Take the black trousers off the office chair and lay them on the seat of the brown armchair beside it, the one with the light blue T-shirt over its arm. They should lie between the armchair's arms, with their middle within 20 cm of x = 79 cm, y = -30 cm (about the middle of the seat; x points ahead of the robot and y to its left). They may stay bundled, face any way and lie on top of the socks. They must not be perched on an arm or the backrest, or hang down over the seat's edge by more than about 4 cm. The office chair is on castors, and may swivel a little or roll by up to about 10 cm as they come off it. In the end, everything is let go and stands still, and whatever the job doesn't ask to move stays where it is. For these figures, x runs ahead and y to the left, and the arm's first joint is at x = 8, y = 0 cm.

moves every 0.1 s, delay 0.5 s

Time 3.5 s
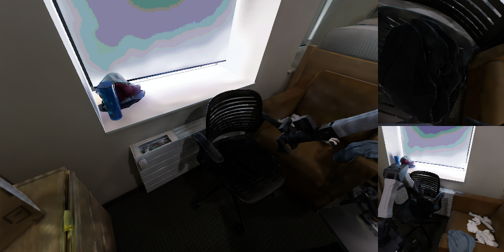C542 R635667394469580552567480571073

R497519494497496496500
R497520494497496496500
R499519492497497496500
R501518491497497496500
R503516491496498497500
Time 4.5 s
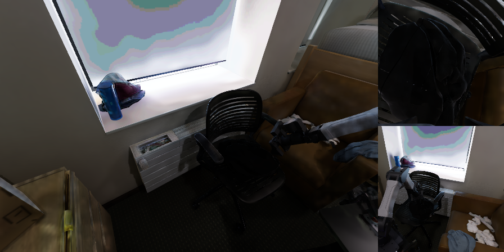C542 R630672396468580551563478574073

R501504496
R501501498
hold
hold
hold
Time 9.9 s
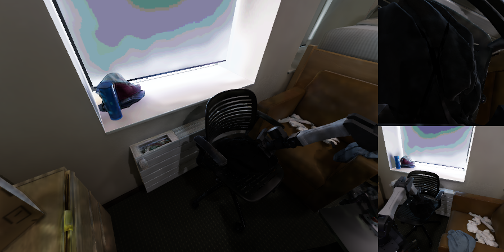C542 R625694405471582549562477575046

R504473500501501498460
R504473500
R504473500
R503474501
R500475504503502500490
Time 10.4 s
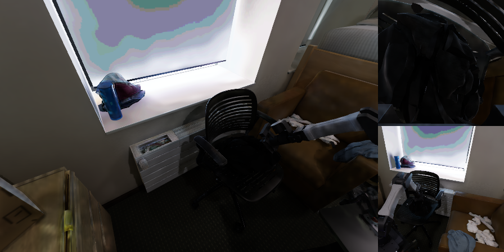C542 R622684404467582547561480577042

R498480507504502501490
R497487507504502501490
R499494507503502501490
R500497507502502500490
R500498506
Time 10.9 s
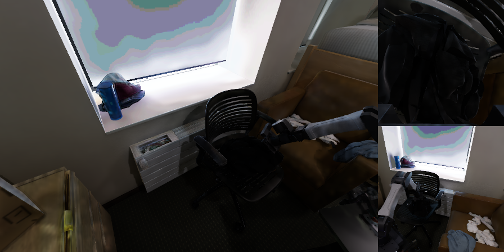C542 R624680402469584545560480578042

R500498506
R500498506
R499498505
R499498505
R498498504
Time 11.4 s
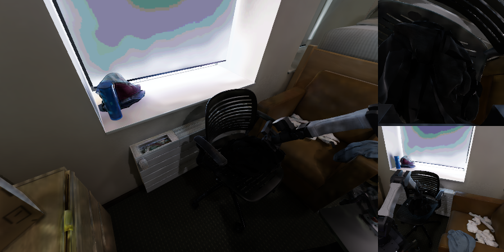C542 R623678402469583546560480577041

R499498504
R499500502
hold
hold
R501502500
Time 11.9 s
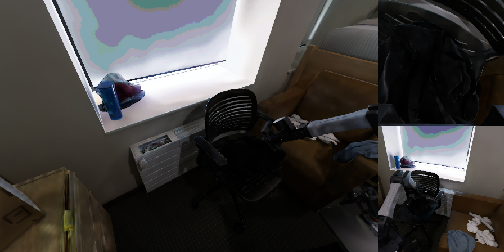C542 R623677403469583547560479577041

R501502500
R500502499
R500502499
R500502499
R501502500
R501502500
R503479496502500501490
R506456491503500502490
R509434488505500503490
R508416490507500505490
R504409493508499507490
R503411493508499507490
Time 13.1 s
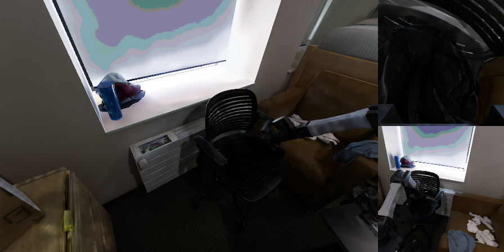C542 R623676403469582548561478577041

R503416491507499506490
R505421489506498506490
R507425487504498504490
R509426487503499503490
R510425489503499502490
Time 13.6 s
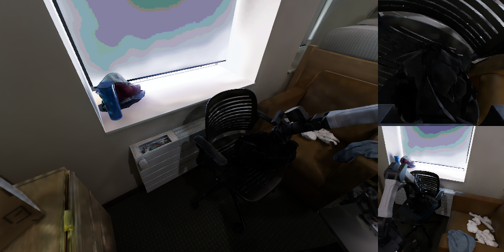C542 R627650400468578553562476574040

R509420492504499503490
R514416497505500504490
R519413501506500505490
R532420508507500505490
R544429514507500505490
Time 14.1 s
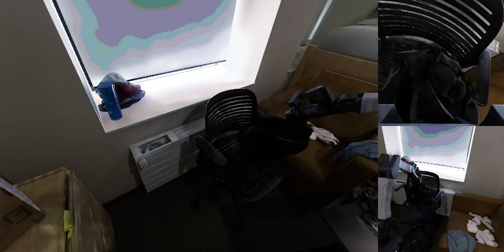C542 R630623397465574557564474573040

R548449516506499504490
R545464515505498503490
R537473513504496503490
R520480507503494503490
R518481508504493504490
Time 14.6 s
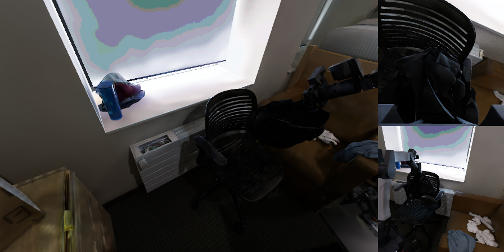C542 R638595399464569563567473569040

R521479511506493505490
R526477514507493506490
R520477512508494506490
R523480513508495505490
R523484515508494505490
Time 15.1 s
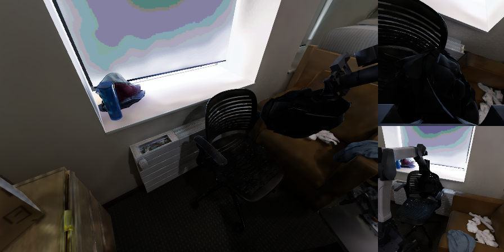C542 R658590405469570565571471565040

R526486518508493506490
R518486515508494505490
R520484518509494505490
R519483520510493505490
R522484523510492506490
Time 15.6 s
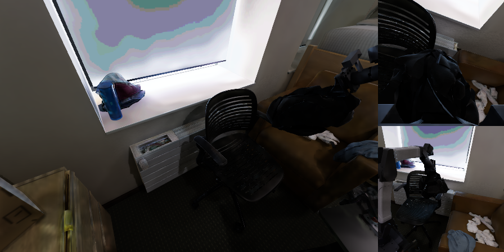C542 R670587410468568566572472564040

R515484521510493506490
R517486525511493505490
R518489528511493505490
R521491532511492505490
R514491529510492505490
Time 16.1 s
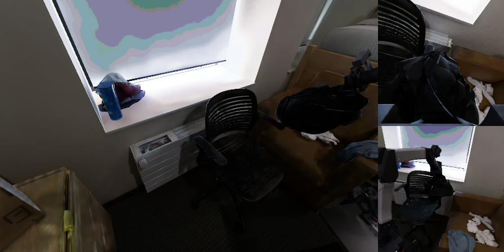C542 R685588414468568566573474563040

R516492531511493504490
R516491532512492504490
R520492535512492505490
R513489531512492505490
R516492532512493504490
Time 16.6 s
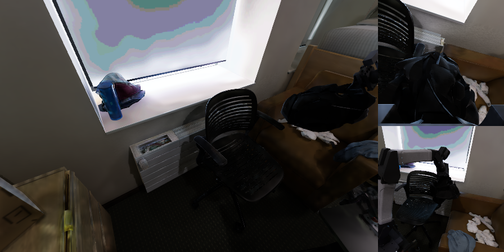C542 R699589419468566568575474561040

R517494532512492504490
R520496536513491504490
R513494532512491504490
R515497532512492503490
R514498533512492503490
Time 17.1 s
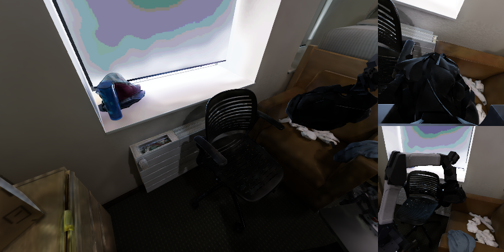C542 R711593426468564570577474559039

R517500536513492504490
R511497532513491504490
R514499531512492503490
R515501532512492503490
R517503536513492503490
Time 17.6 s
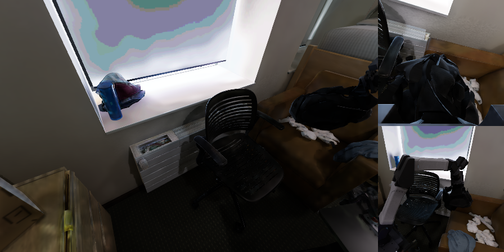C542 R722599433468563571577474558039

R511500530512491503490
R511505528512492503490
R511507528512492503490
R513510532513491503490
R508504529513491503490
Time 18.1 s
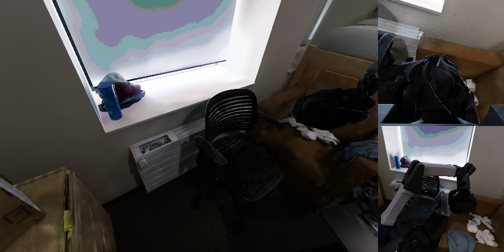C542 R732606441467560573578474557039

R508508527512492502490
R507510525511492502490
R508514528512492502490
R503507525512491502490
R501513520510492501490
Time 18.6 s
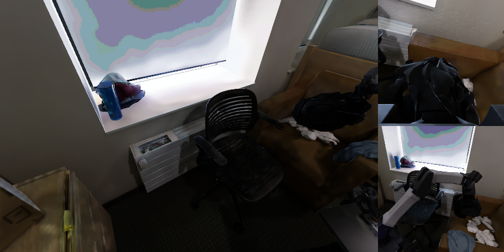C542 R740617448466558574578474556039

R499516518509492501490
R498520519509492500490
R496526518509492500490
R495530516509492500490
R494530514508492500490
